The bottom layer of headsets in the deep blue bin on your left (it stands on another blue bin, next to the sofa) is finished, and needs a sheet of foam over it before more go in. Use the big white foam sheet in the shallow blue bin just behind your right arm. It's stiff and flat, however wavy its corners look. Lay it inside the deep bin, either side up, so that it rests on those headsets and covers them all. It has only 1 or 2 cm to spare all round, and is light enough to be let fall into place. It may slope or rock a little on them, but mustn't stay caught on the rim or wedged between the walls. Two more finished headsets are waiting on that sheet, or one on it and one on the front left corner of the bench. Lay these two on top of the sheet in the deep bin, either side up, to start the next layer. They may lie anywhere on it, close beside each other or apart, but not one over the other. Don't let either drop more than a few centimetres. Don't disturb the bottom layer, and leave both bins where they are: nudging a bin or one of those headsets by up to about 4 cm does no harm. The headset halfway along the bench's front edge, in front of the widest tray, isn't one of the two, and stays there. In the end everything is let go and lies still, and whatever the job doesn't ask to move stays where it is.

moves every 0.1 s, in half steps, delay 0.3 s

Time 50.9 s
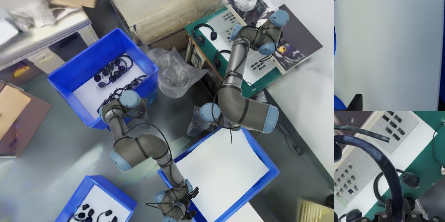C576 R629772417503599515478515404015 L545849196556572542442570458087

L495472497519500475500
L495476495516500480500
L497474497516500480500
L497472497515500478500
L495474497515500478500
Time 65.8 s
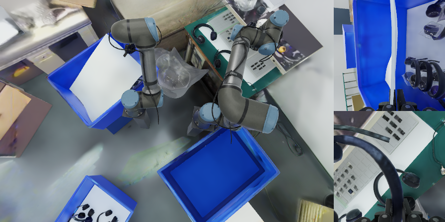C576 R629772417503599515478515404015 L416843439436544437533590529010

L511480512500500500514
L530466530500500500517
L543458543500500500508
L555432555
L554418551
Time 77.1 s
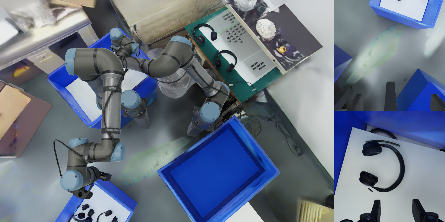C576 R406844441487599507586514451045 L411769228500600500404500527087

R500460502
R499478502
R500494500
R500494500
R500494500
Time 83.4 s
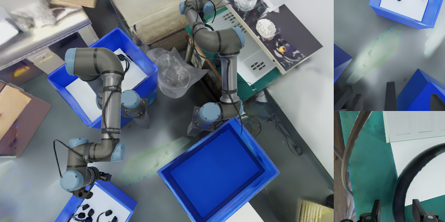C576 R562843507506599485542484411045 L411769228500600500404500527087

R500502500500500500483
R500502500500500500484
R500502500500500500484
hold
R500480500
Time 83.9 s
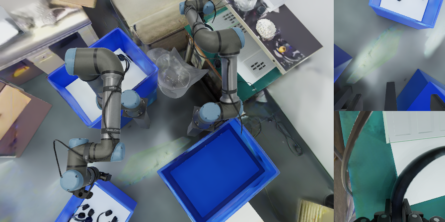C576 R562843507506599485542484411016 L411769228500600500404500527087

R500458500
R500406500
R499364504
R479352497502504500490
R458366490502506500490
R407404473502514500490
R371432462502518501490
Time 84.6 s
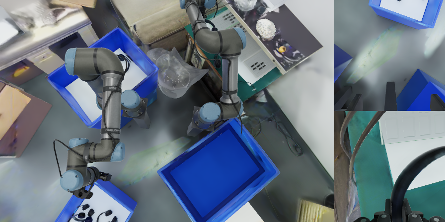C576 R562827507507599485542483411016 L411769228500600500404500527087

R342458444500524502490
R338462437500526500490
R338466427500526500490
R341464422502526500490
R345468415502526501490
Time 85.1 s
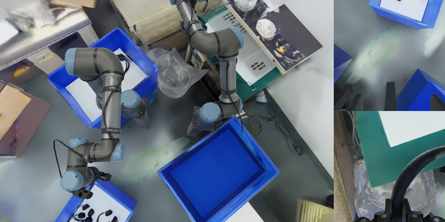C576 R537810499505599484530484406016 L411769228500600500404500527087

R347470414502526501490
R347486420500526502490
R342496428500526500490
R340512434500526500490
R338520435500524500490
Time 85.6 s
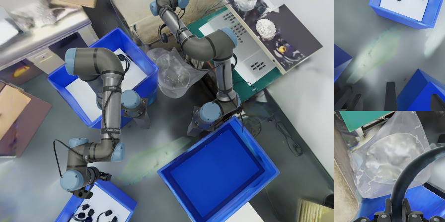C576 R501805480502599484510484402016 L411769228500600500404500527087

R341528430500524500490
R343526423500524500490
R348524416502526500490
R350526409500526500490
R354528402500524500490
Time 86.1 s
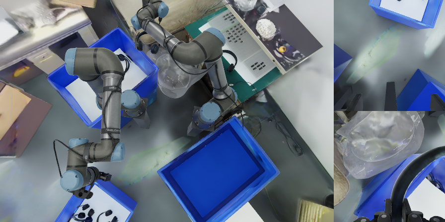C576 R465808465499599484490484402016 L411769228500600500404500527087

R357526397500524502490
R364526389500524502490
R369526386500524500490
R378526382500522500490
R385524382500522500490
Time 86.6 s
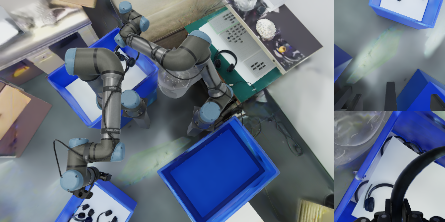C576 R431815443495599485471484406016 L411769228500600500404500527087

R414516410500518502490
R441512434500512500490
R474504471
R488500486
R498496500
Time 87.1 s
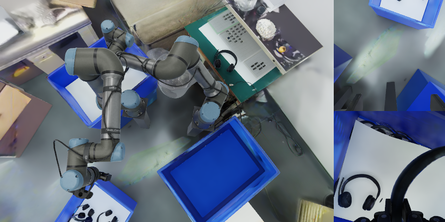C576 R406820419493599486456484412016 L411769228500600500404500527087

R498496500
R498496500
R499496502
R498496500
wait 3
R500520500
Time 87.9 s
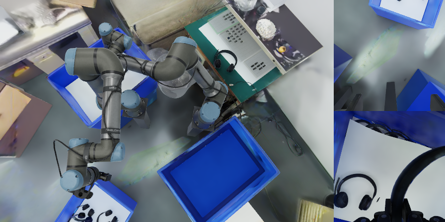C576 R404821416493599486454484412016 L411769228500600500404500527087

R500542500
R500594500
R502632500
R502660500
R502662500
R502666500
R502666500
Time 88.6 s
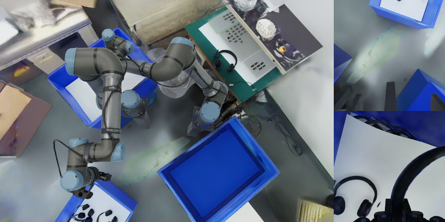C576 R404838416492599486454484412016 L411769228500600500404500527087

R502664500
R504658499
R503644497
R502628500
R500608500
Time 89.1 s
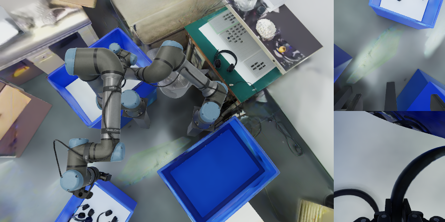C576 R404875416492599486454484412016 L411769228500600500404500527087

R500598500
R500574500
R502560500
R502536500
R502526500
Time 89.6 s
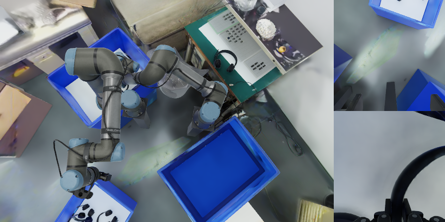C576 R404901416493599486454484412016 L411769228500600500404500527087

R500510500
R500506500
R502504500
R502504500
R501504498
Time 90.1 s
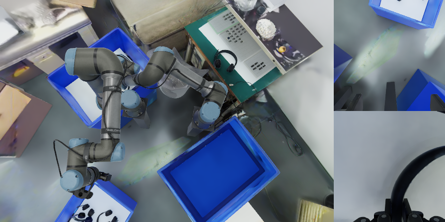C576 R404907416492599486454484412016 L411769228500600500404500527087

R501504498
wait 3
R502500500500500500529
R502500500500500500529
R500498500500500500529
R498496500500500500520
R499482502500500500508
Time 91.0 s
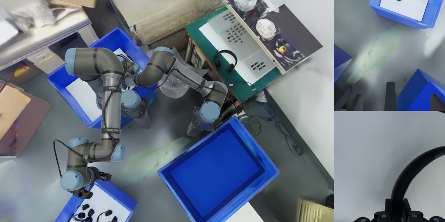C576 R404908416493599486454484412021 L411769228500600500404500527087

R499470502
R499430502
R500402500
R498364500
R499350502
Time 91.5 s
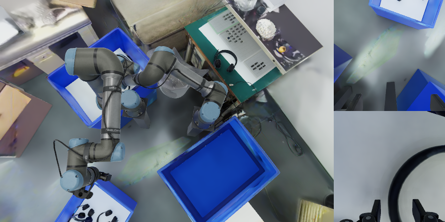C576 R404904416493599486454484412045 L411769228500600500404500527087

R499336502
R500332502
R500330500
R500330500
R500330502
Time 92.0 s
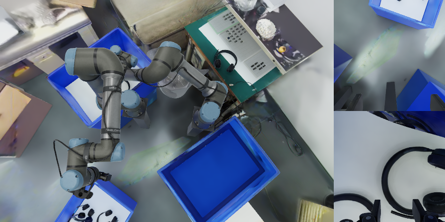C576 R404874416493599486454484412045 L411769228500600500404500527087

R499328502
R499328502
R499328502
R500332502
R500336502
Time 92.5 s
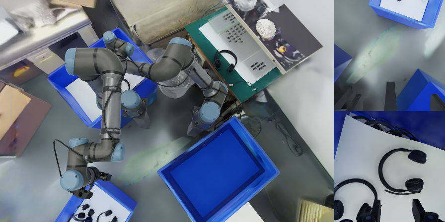C576 R404836416493599486454484412045 L411769228500600500404500527087

R500372502
R500408502
R500456500
R500478500
R500494500
